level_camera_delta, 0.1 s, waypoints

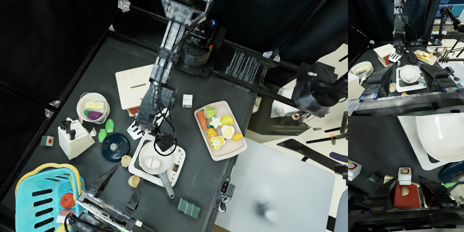R -95 661 163, -8 98 18, -80 4 -60, 57. L -124 493 -28, 45 17 88, 89 -4 -45, 69. Camera 700, 0 96 27, 100 0 0

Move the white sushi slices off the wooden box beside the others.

R504509507503501499499 L500500500
